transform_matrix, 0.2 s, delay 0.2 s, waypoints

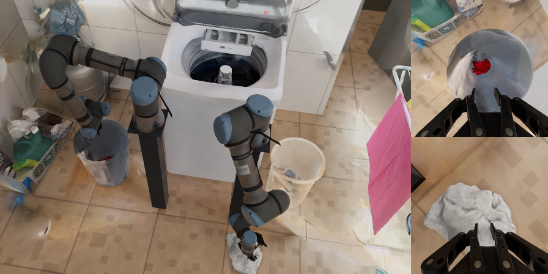R -274 -336 57, 6 -6 -100, -66 -75 0, 35. L 142 649 452, 2 -6 -100, 77 -63 5, 50. Camera -1080 -152 2264, 59 7 -80, 15 -99 3
right matrix: 0.745 -0.664 0.062 -0.274 -0.661 -0.748 -0.061 -0.336 0.087 0.004 -0.996 0.057; gripper: 0.035
left matrix: 0.634 0.773 0.019 0.142 0.773 -0.632 -0.059 0.649 -0.034 0.052 -0.998 0.452; gripper: 0.050

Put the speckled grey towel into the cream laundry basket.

right matrix: 0.744 -0.665 0.065 -0.274 -0.663 -0.747 -0.054 -0.338 0.084 -0.003 -0.996 0.052; gripper: 0.036
left matrix: 0.632 0.775 0.017 0.142 0.774 -0.630 -0.054 0.649 -0.031 0.048 -0.998 0.452
